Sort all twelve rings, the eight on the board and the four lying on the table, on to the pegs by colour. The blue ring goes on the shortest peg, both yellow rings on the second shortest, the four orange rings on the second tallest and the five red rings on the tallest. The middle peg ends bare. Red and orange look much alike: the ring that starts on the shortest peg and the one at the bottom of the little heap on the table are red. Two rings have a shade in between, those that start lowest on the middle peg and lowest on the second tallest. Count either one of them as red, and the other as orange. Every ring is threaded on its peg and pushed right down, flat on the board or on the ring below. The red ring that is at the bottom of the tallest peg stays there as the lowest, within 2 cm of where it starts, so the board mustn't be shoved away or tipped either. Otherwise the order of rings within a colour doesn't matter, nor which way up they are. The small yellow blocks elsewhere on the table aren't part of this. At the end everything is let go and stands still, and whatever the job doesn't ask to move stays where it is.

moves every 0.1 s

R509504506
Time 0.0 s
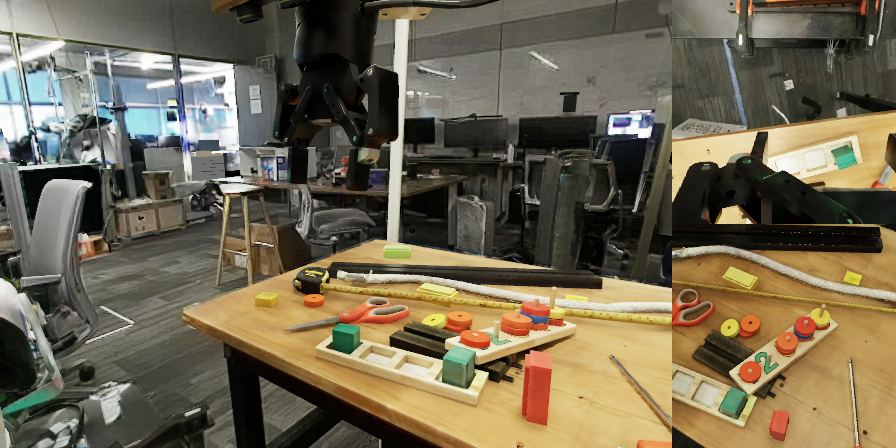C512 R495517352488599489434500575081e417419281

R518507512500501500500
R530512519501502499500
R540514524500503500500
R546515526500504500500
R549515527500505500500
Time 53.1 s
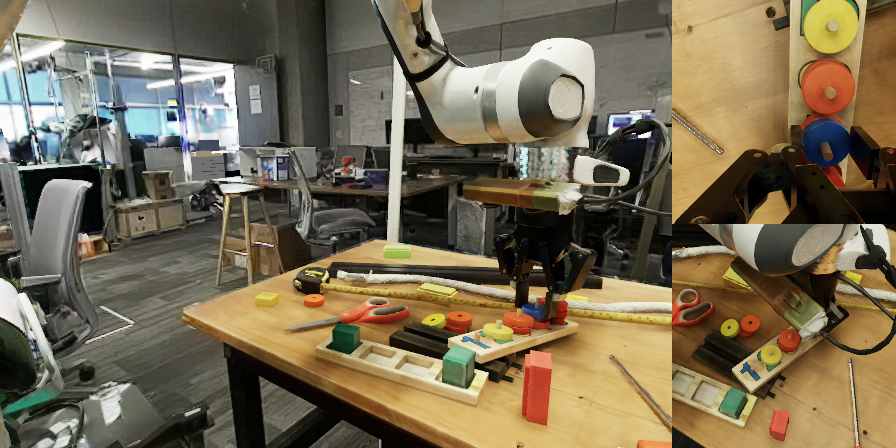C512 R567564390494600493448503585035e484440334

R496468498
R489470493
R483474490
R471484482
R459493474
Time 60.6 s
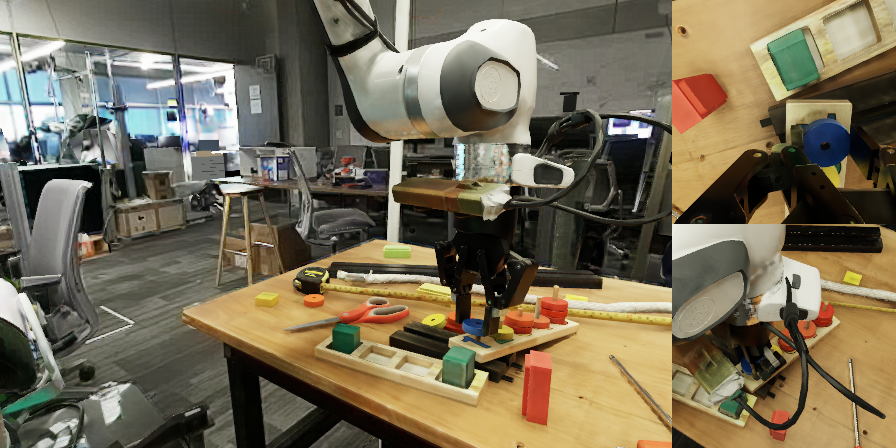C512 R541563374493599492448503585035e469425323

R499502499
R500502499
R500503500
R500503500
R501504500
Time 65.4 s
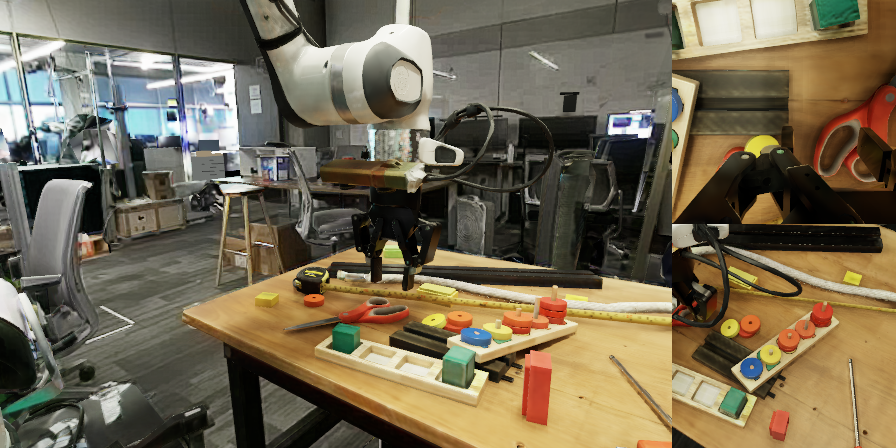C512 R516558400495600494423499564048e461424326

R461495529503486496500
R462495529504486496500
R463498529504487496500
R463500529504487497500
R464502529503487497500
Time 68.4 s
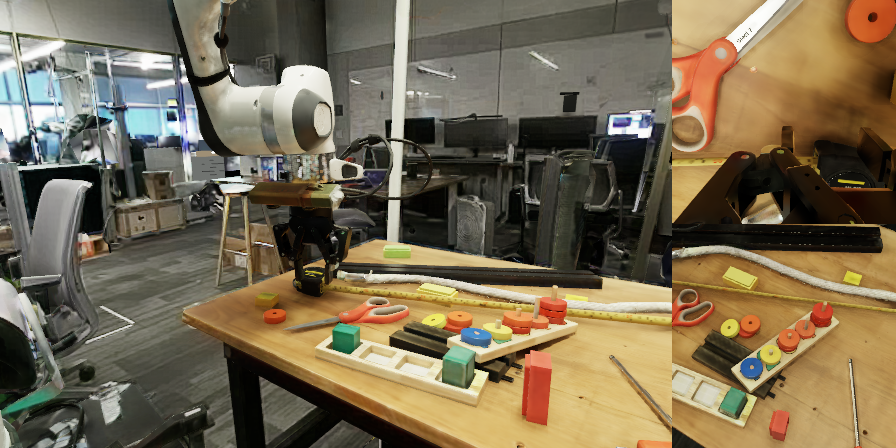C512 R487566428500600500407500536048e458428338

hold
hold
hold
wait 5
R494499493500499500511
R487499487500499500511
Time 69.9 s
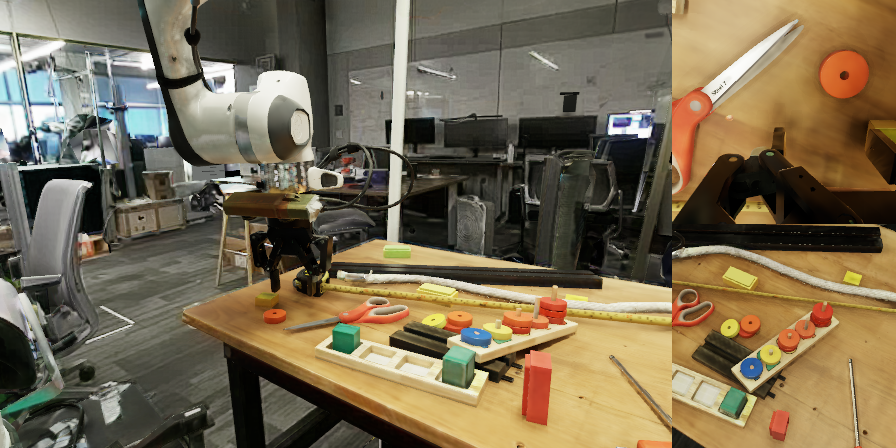C512 R478568419500600500406500533059e455426335

R477495476
R482500480
R486504484
R490506487
R492505491
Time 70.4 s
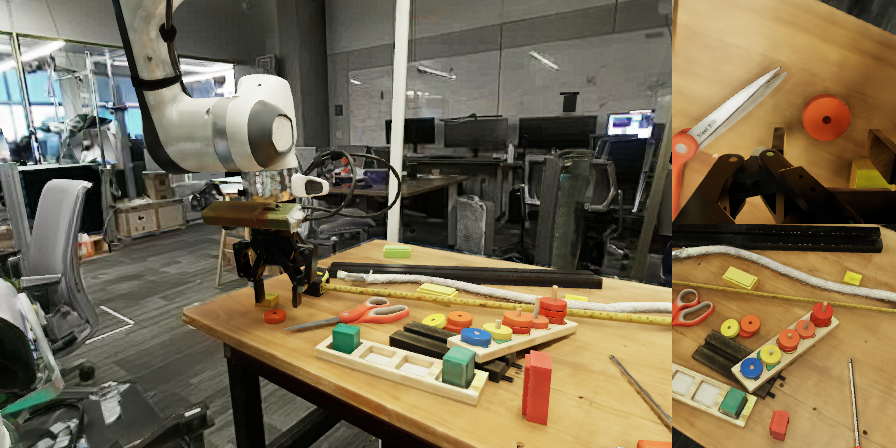C512 R473570413500600500406500533059e452424332

R494505493
R496505496
R496506497
R497507497
R497508497
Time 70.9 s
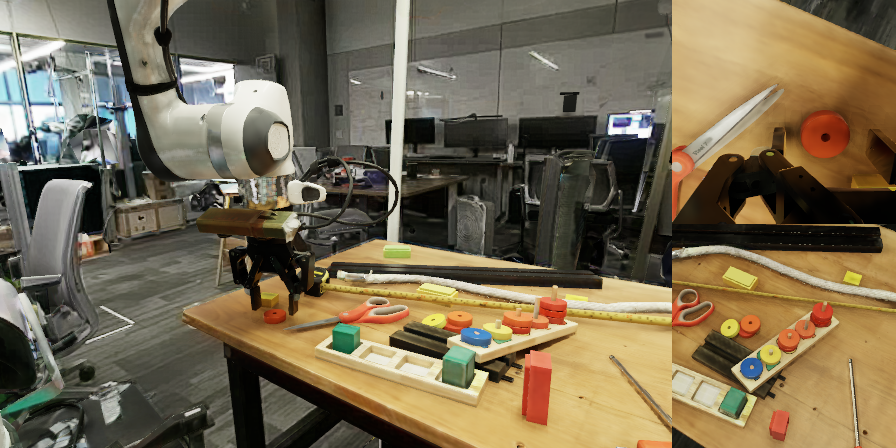C512 R472572411500600500406500534059e452424332

R498507499
R499505500
R500503501
R500502502
R500502502
R500502502
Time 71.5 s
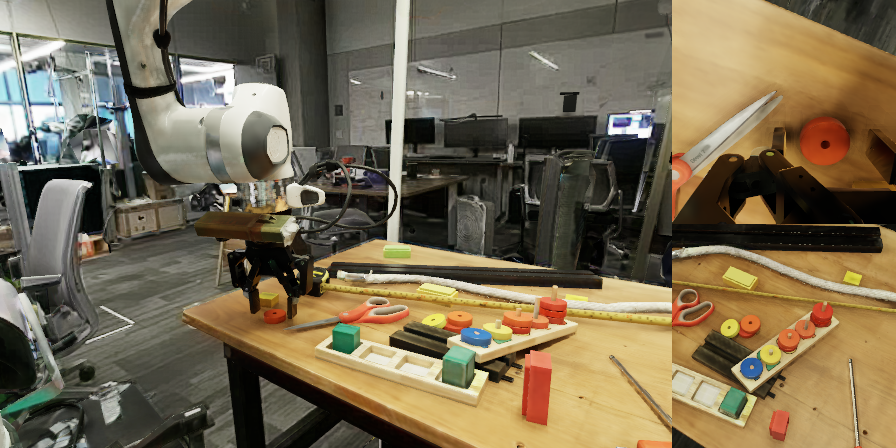C512 R472573410500600500406500534059e452424332

R500502502
R500502502
R500501502
R500501502
R501500502
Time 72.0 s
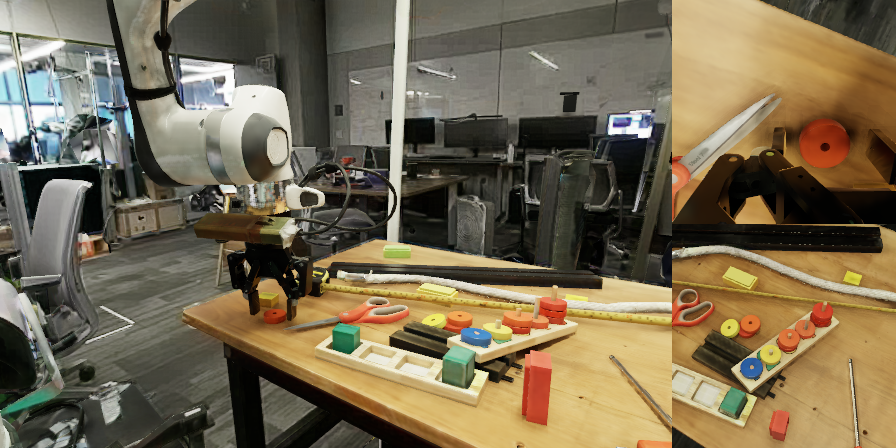C512 R472574410500600500406500535059e453424333

R501500502
R501499502
hold
hold
hold
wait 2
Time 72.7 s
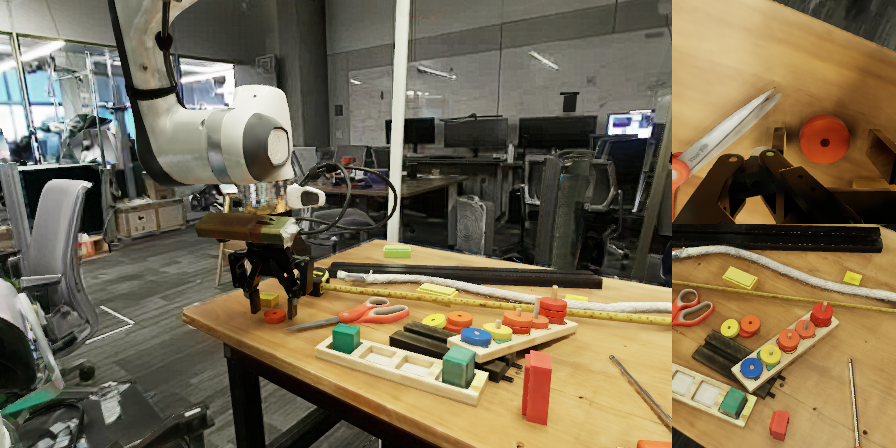C512 R472574411500600501406500535059e453424333

R500500499499500500460
R500500499499500500460
R500500499499500500460
R500500499499500500460
R500500499499500500463
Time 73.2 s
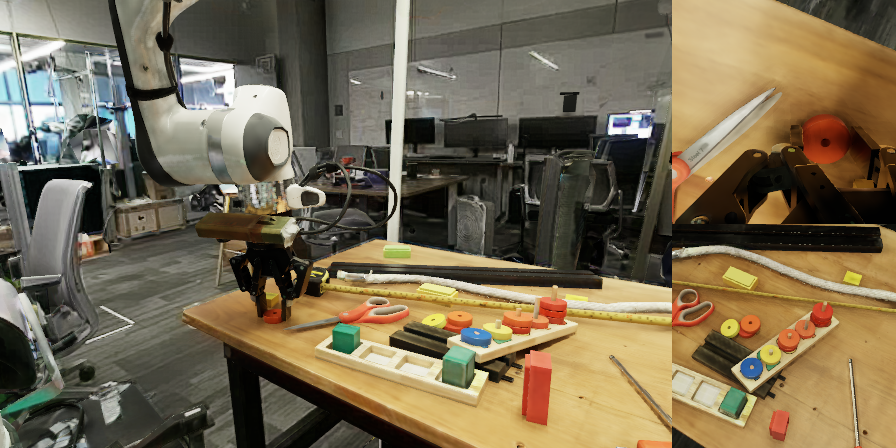C512 R472574411500600500406500535035e453424333

R499500499499500500465
R499500499500500500465
R499500499500500500465
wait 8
R500493498
R499485497
R502467497499503500490
R506449497499507500490
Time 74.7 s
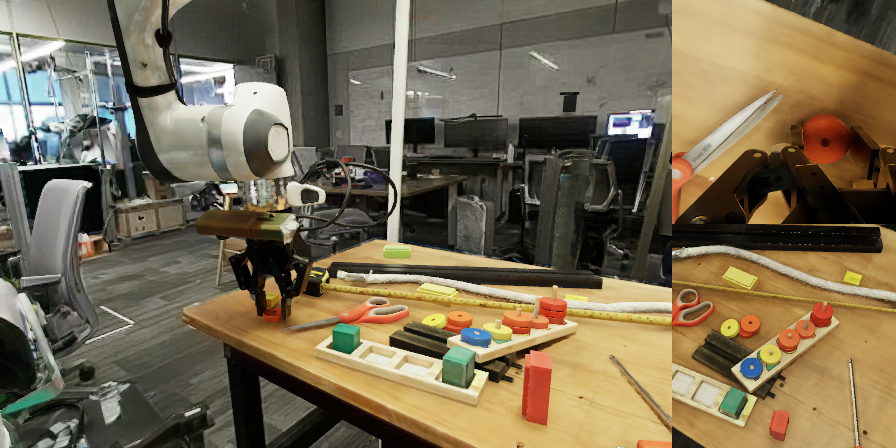C512 R472572410500600499407500536035e452423331

R512439497500509501490
R517437496500511501490
R528452491500511501490
R538468488500510501490
R538483488500509501490
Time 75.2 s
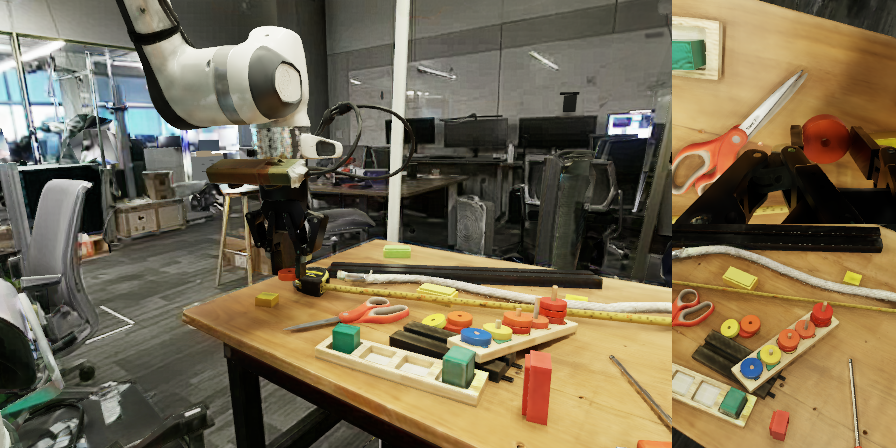C512 R481555408501600498412502547035e447419321

R541492489500509502490
R542496490500508502490
R545497491500508502490
R534498495500505503490
R536499496500504503490
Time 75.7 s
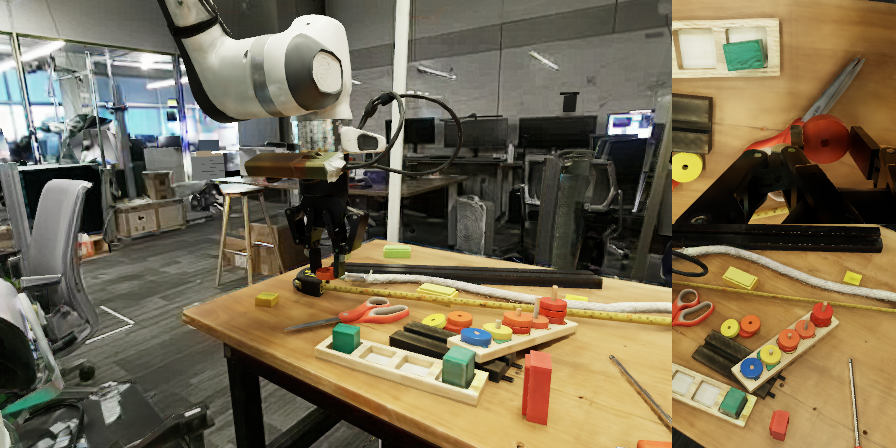C512 R495554403500600497418502557035e450419320

R539500497500504503490
R545500496500505503490
R536500497500504503490
R538501497500504503490
R539501497500504502490
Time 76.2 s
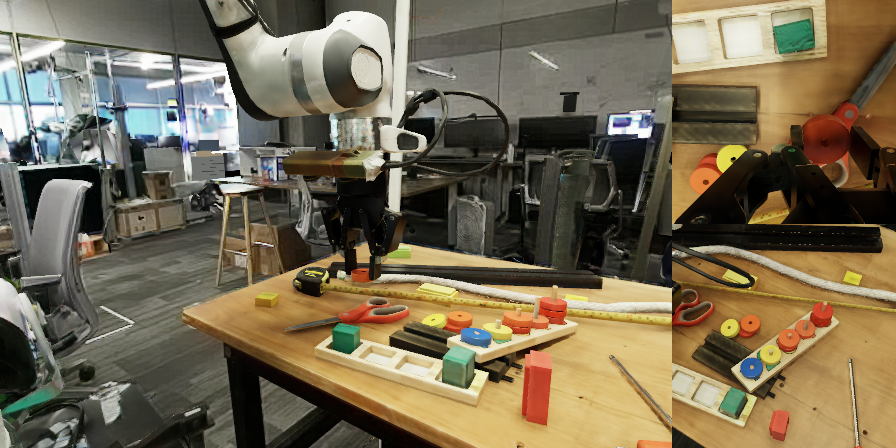C512 R508554400499600496423502564035e454420322

R545501496500505502490
R536500497500503502490
R539501496500504502490
R541501496500504503490
R547500495500505503490
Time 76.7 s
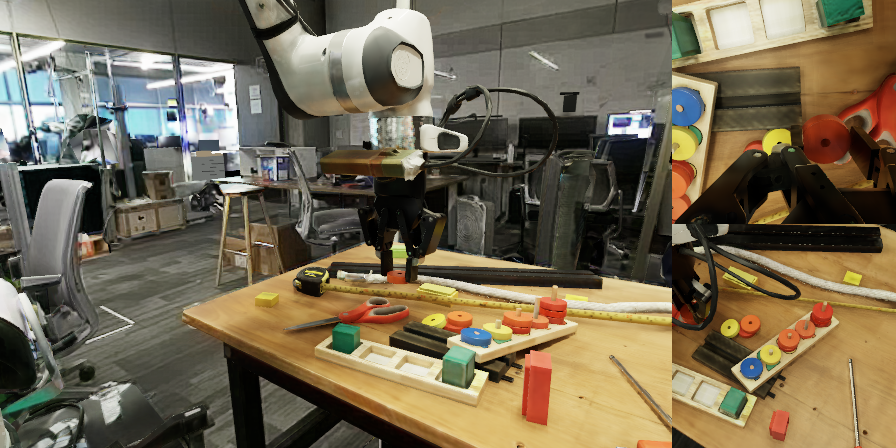C512 R522554397498600495429502570035e459422324

R537500497500503503490
R539501497501504502490
R540501497501504502490
R546501496501505503490
R536501498501504503490
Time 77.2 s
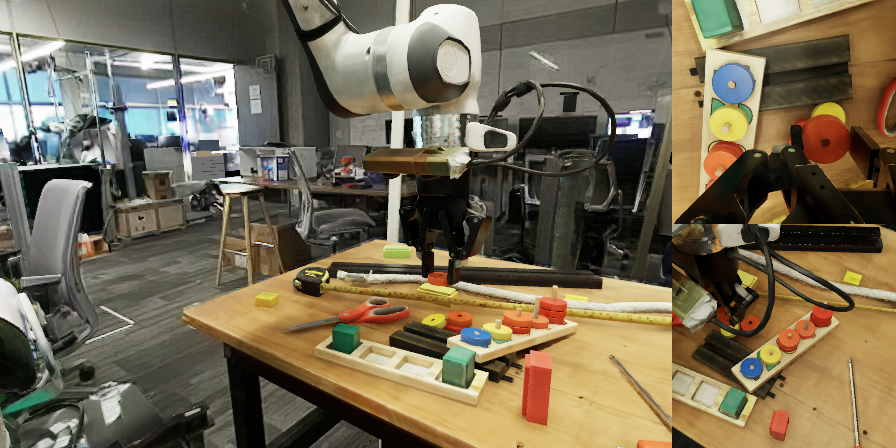C512 R536554393498600494435503576035e465425326

R539501498501504503490
R541501499501505503490
R546501498501506503490
R537501500501504503490
R536502500502504503490
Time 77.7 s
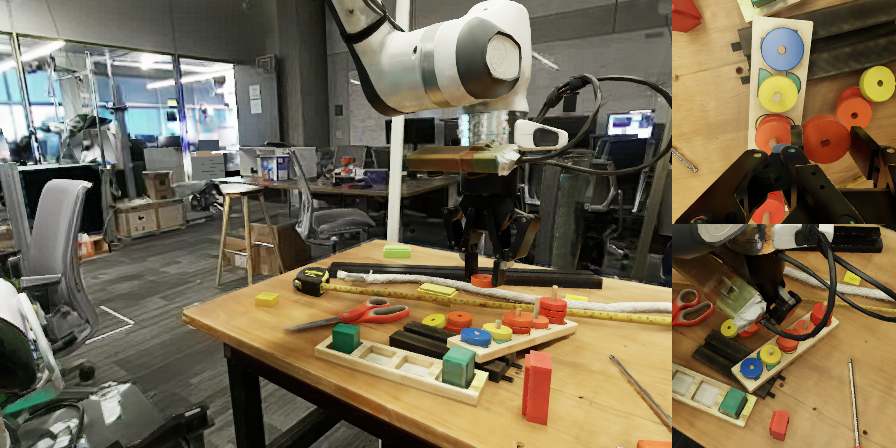C512 R550554390497600492442504581035e471429328

R533502501502504503490
R532501501502504503490
R530501501502503503490
R526501502502503503490
R521503504502502503490
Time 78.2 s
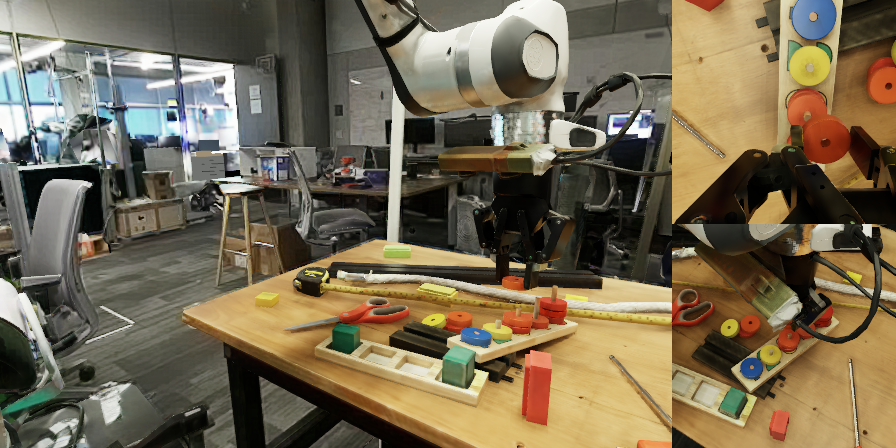C512 R559554388496600492446505584035e476432330

R517505505503501503490
R514506506503500503490
R512507506503500503490
R512506506503500502490
R511505506503500502490
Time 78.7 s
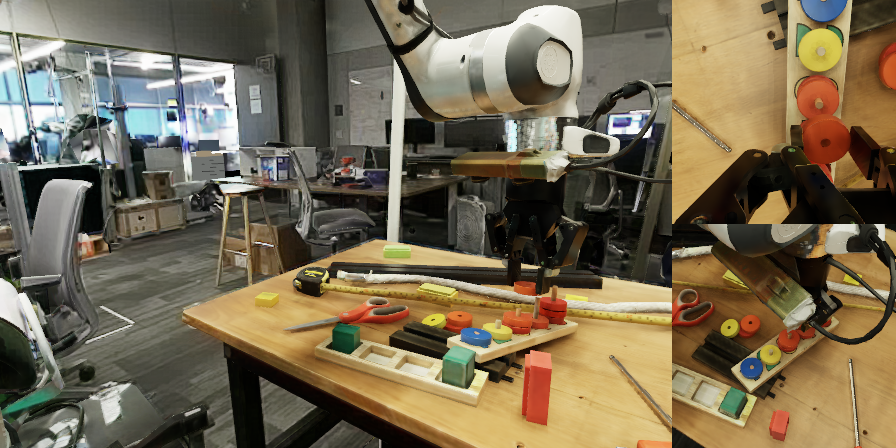C512 R563556388496600491448505585035e479435331

R509504505503500502490
R508504505503499502490
R506503505503499502490
R505502505503499502490
R505500505503499502490
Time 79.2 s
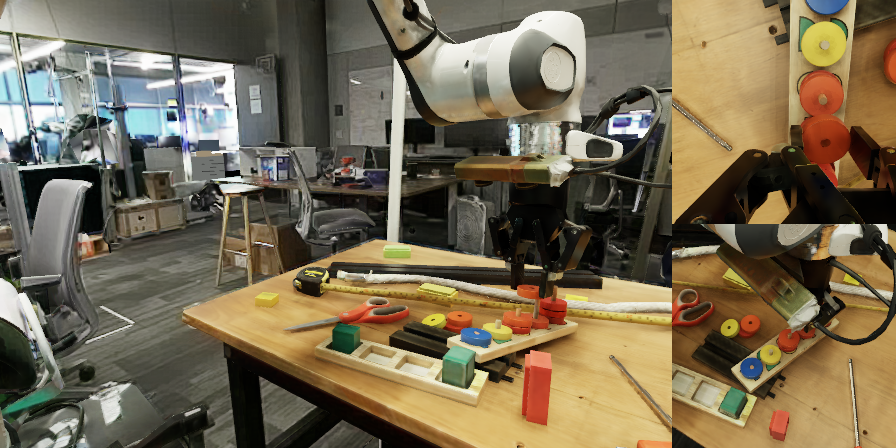C512 R564557388496600491448505585035e480436332

R505500505503499502490
R505500504503499502490
R504500503503499502490
R502500502502499502490
hold
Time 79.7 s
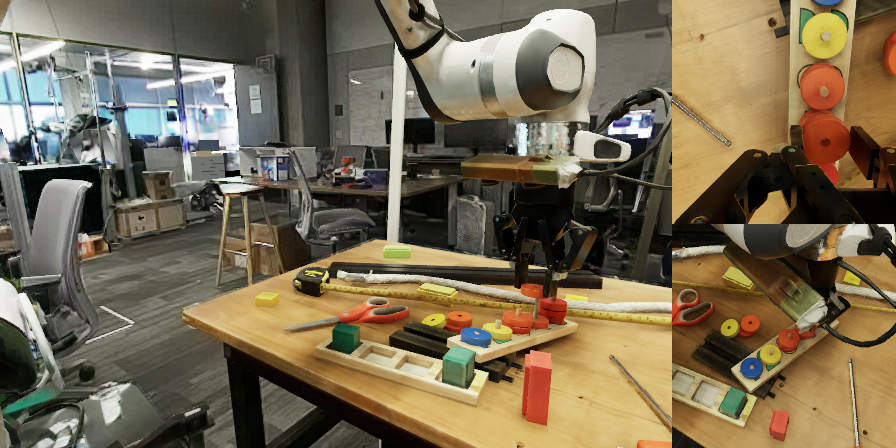C512 R566557389494600494448502585035e481437332

R499500502
R498500502
R498500501
hold
hold
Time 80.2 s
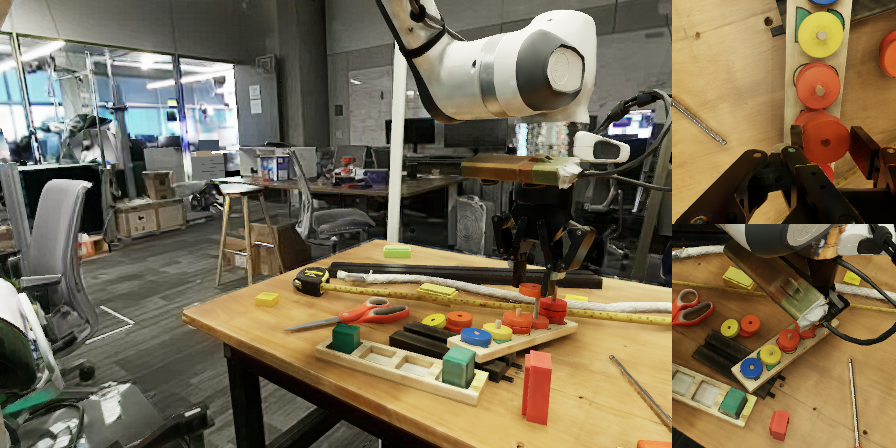C512 R566557389493600494447502585035e482437332

hold
R500500499
hold
R501500500
hold
R501501500
R502501500
R502501500
R503501501
R503501501
R503501502
R503501501
R503501501
R503501501
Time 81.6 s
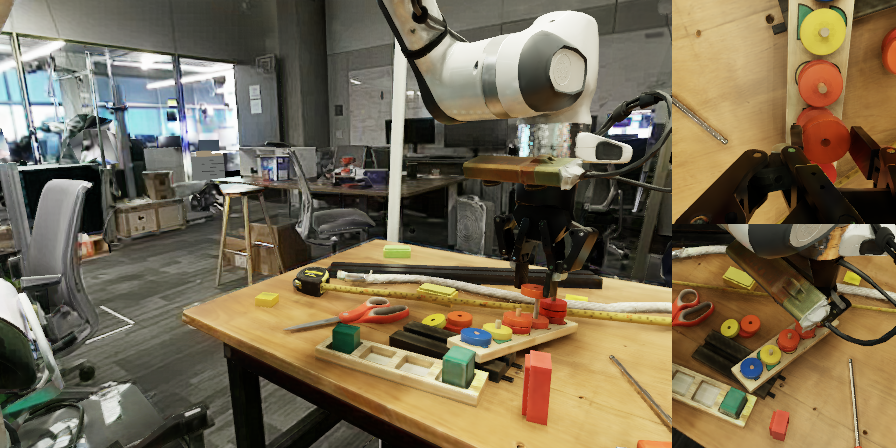C512 R566558390494600494447502585035e482438332

R503501501
R502501501
hold
hold
hold
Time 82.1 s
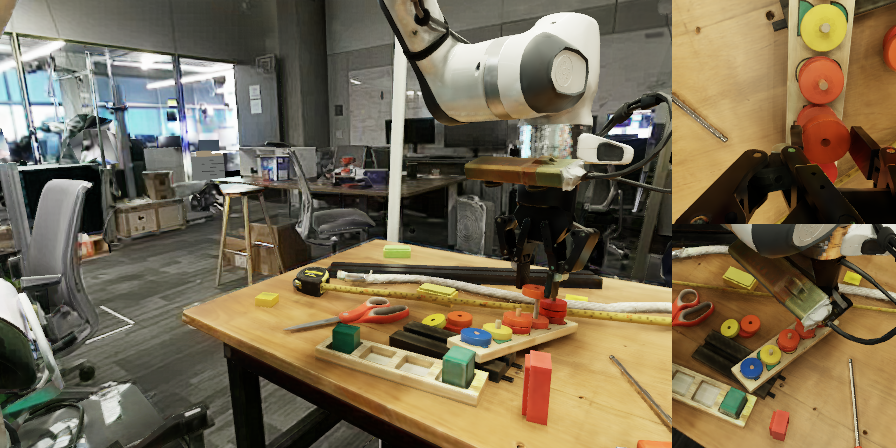C512 R567558390494600494447502585035e483438333

hold
R500500500
R501500500
R501501500
R501502500
R502502501
R502503501
R502502501
R502503501
R502503500
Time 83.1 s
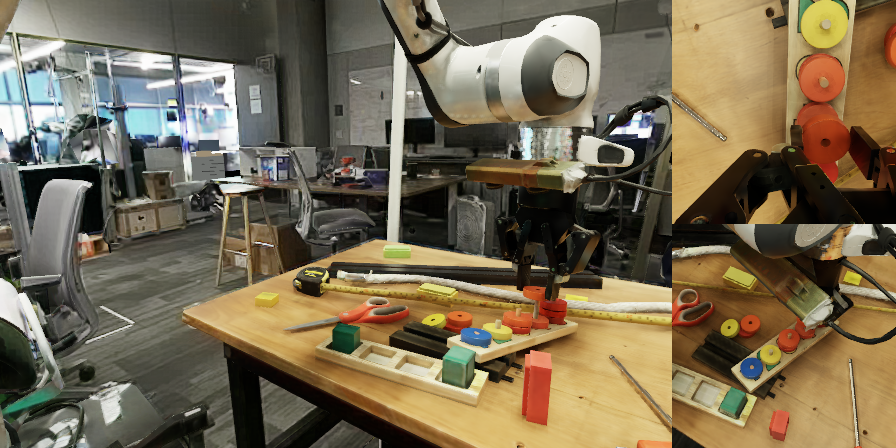C512 R567559390493600494447502585035e483439333

R501503500
R501503500
R501503500
R501506500
R500508499
R500508499
R500511499
R499514499499500500490
R499517498
R500500500
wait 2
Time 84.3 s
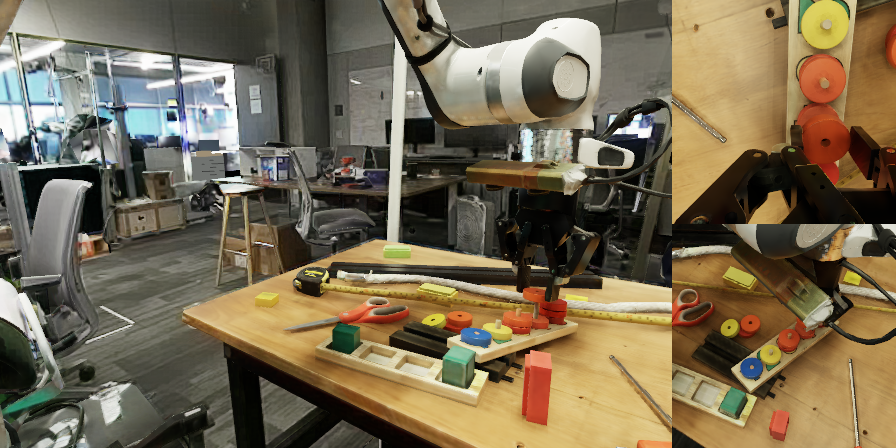C512 R567559390493600493447502585035e483439333

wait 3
R500499500501500499490
R500497500
R498495499
R496493498
R496493498
R496493497
R496493498
R496493498
R496493497
R496493497
R495494497
R495496497
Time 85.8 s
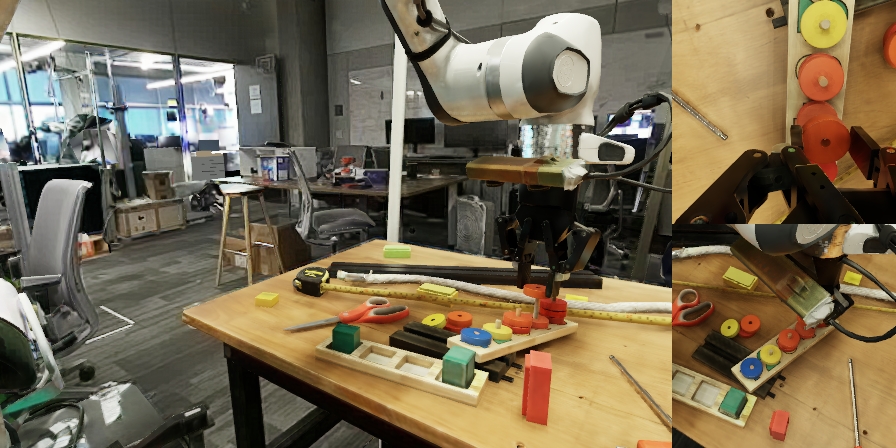C512 R567558390493600494447502585035e483438333

R495499497
R497501499
R499502500
R501502501
R501501502
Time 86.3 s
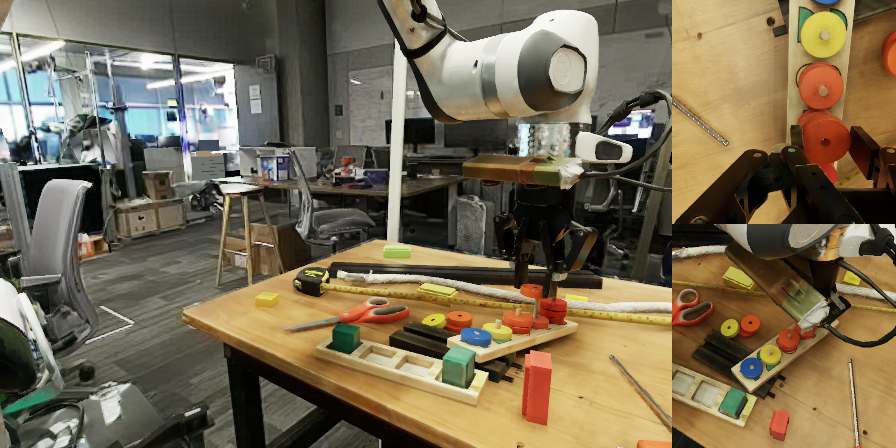C512 R566557389494600494447502585035e482437332

R502501502
R501500502
R501500502
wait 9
R502501501
R502501501
R502502500
R502502500
R501503500
R502503500
R502503500
R502503501
R502503501
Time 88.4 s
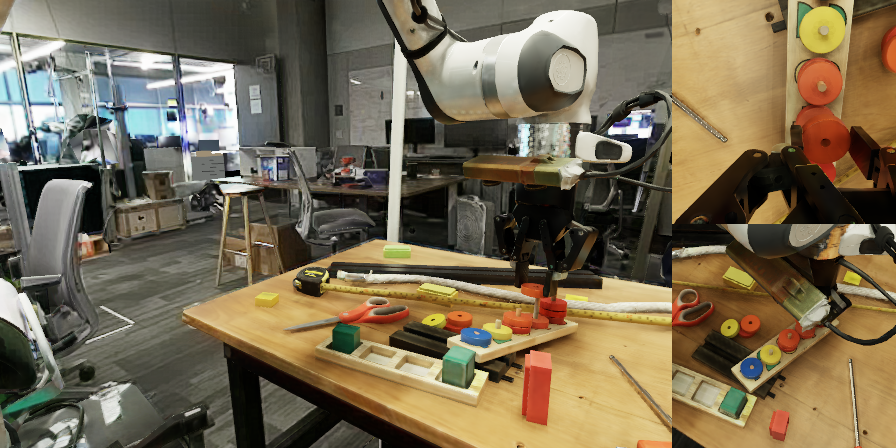C512 R566558390494600494447502585035e482438332

R502502500
R502501500
hold
R501500500
hold
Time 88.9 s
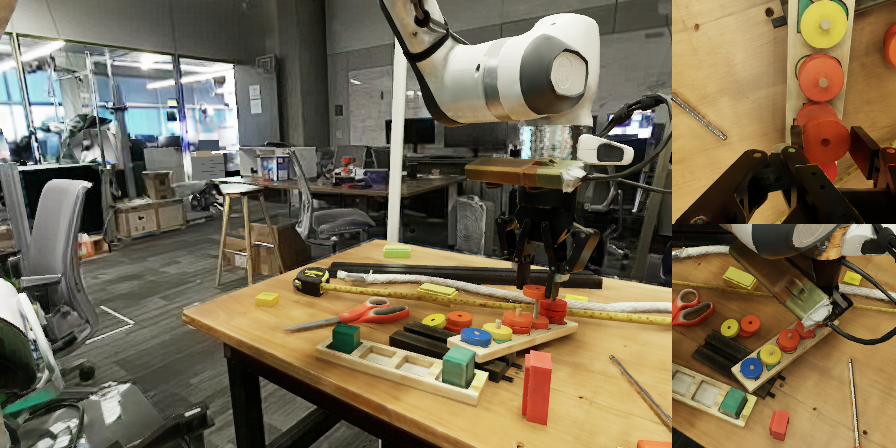C512 R567558390494600494447502585035e483438333

hold
hold
hold
hold
hold
R500500499
hold
hold
hold
hold
hold
R500501500
R500501501
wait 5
R500500501
R500501501
hold
R501502501
R501502501
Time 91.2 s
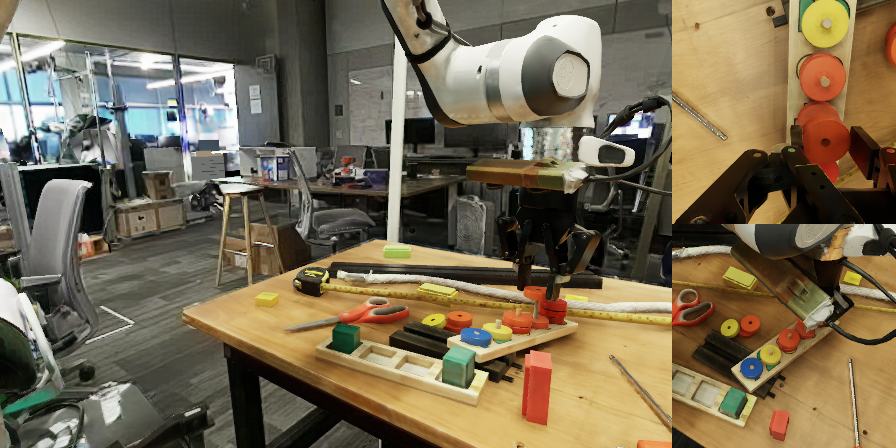C512 R568559390494600494447502585035e483439333

R501502501
R501503501
R500503501
R500503500
R500503500
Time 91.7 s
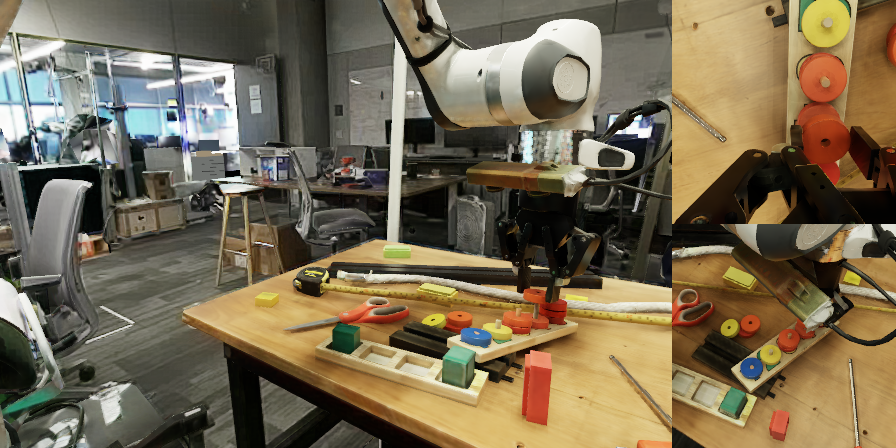C512 R567560390493600494447502585035e484439333

R500505500
R500507500
R500510500
R500511500500500499490
R501509500
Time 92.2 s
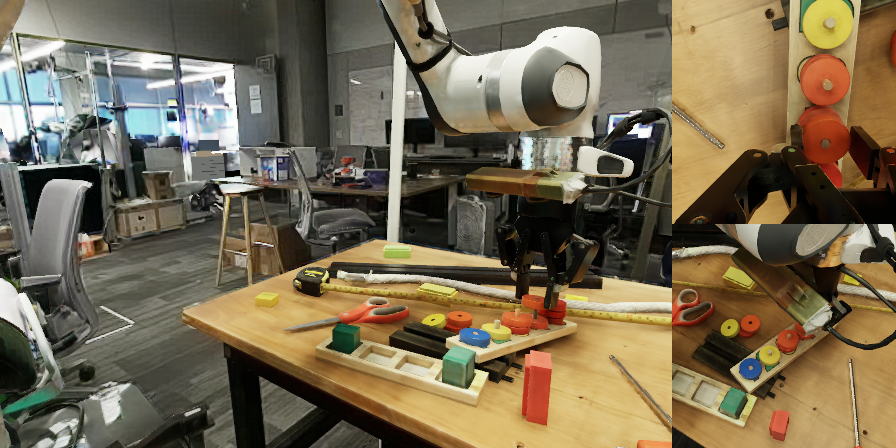C512 R567562390492599493447502585035e484440334

R501509501
R501509501
R501510501500500498490
R501511500
R502508500
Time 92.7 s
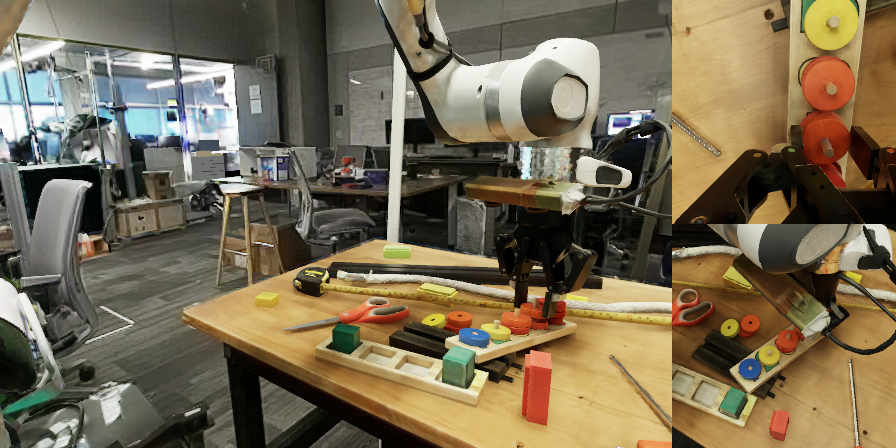C512 R566565389492599493447502585035e485441335

R502505501
R502502501
R502501501
R502500501
R502500501
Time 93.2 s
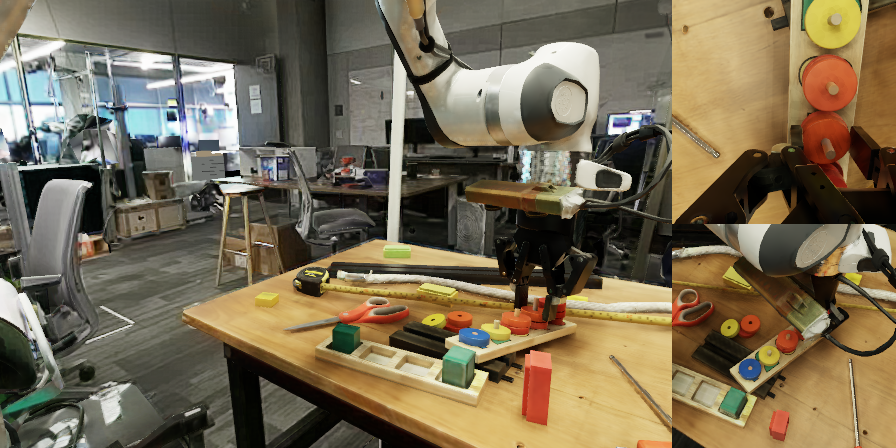C512 R567566390492599493447502585035e485442335

hold
hold
R499501499
R498501498
R498500498
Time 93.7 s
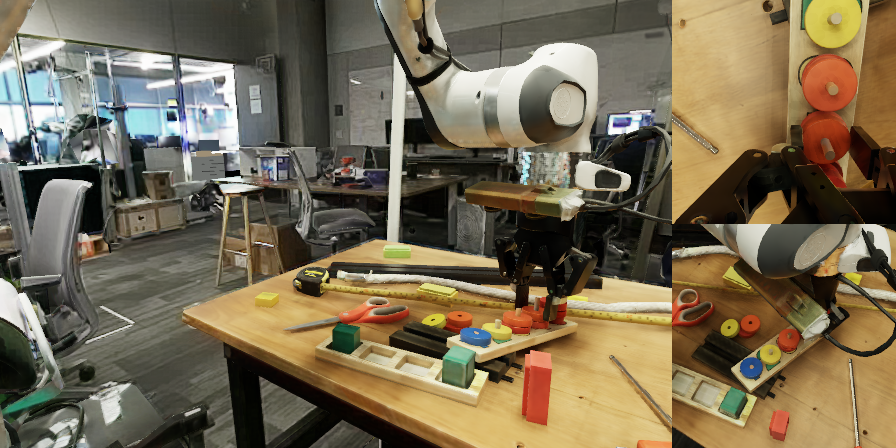C512 R567566390493600494447502585035e485442335

R499500498
R499499498
R499499498
R499499498
R499499498
R499499498
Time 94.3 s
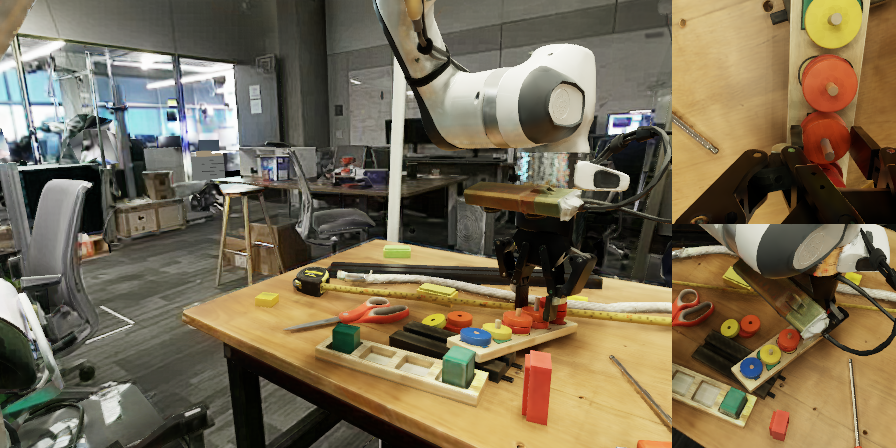C512 R567566390494600493447502585035e485442335

R499499498
R499499498
R499499498
R499499498
hold
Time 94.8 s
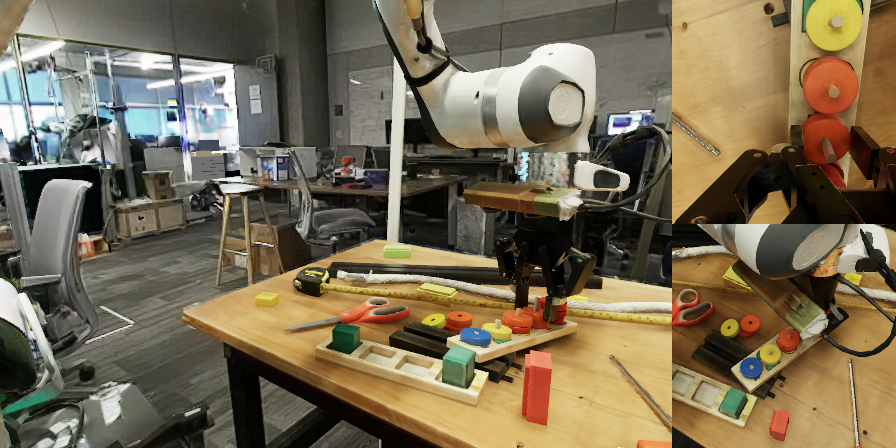C512 R567566390494600493447503585035e485442335

R500499500500500500521
R500499500500500500521
R500499501500500500521
R501498501500500500515
R499491501500500500506
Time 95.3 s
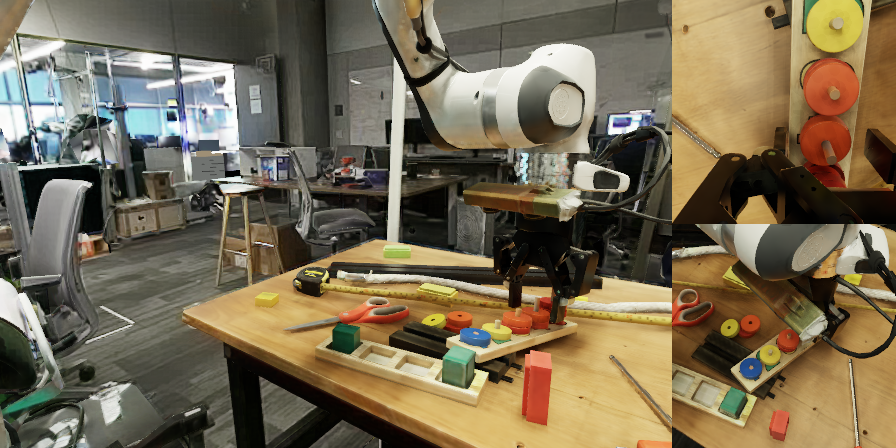C512 R567566389494600493447503585057e485441335

R497485499
R490486495
R483489491
R480493488
R481496489
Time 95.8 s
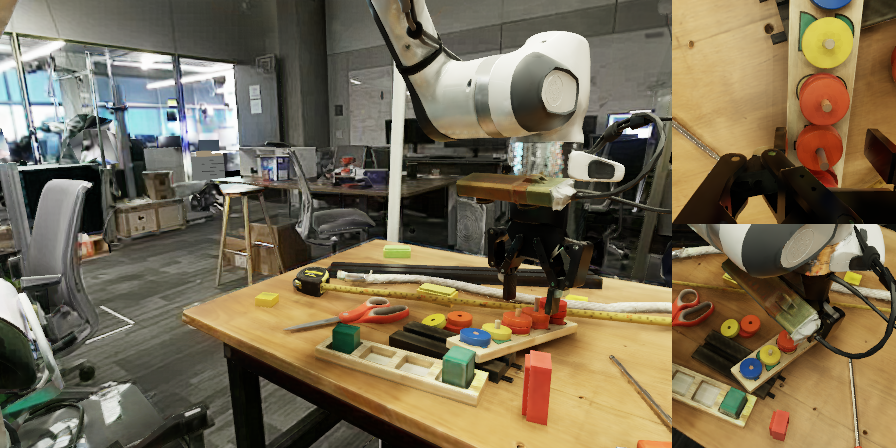C512 R563563388493600493447503585057e482438333

R485500491
R489503493
R492505495
R493506496
R494506496
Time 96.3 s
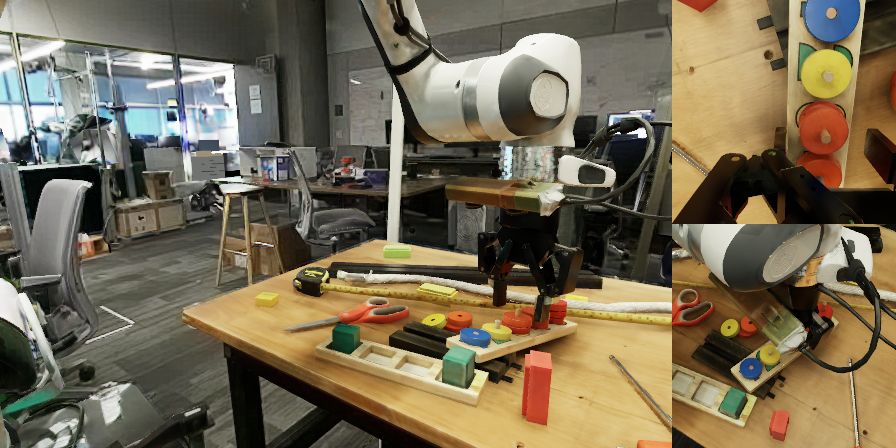C512 R559564385493599493447503585057e480436332

R495505497
R497502498
hold
hold
R501498501
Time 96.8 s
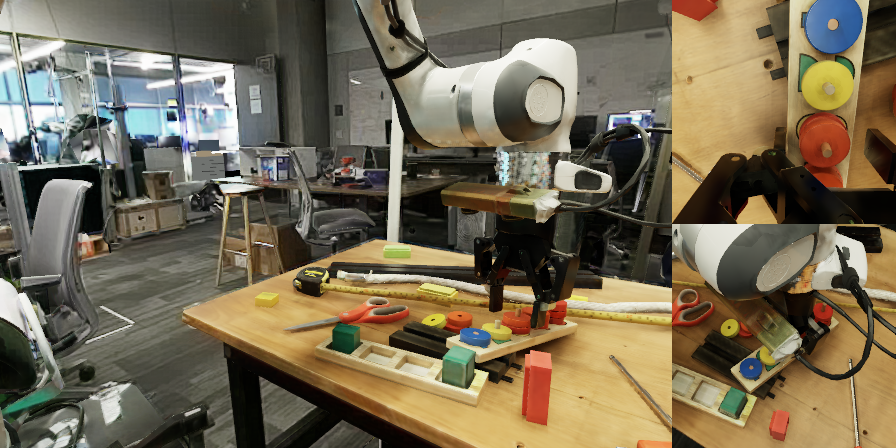C512 R558566384493599493447503585057e480435331

R502498501
R501499501
hold
hold
R501501501500500500460
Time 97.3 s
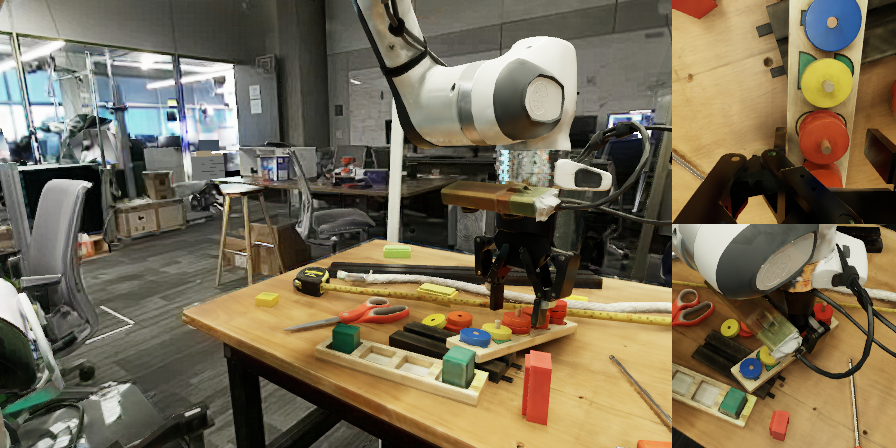C512 R558565385493600493448503585055e480435331

R501501500500500500460
R501501500500500500460
R501501500500500500460
R500501500500500500465
R500501500500500500465
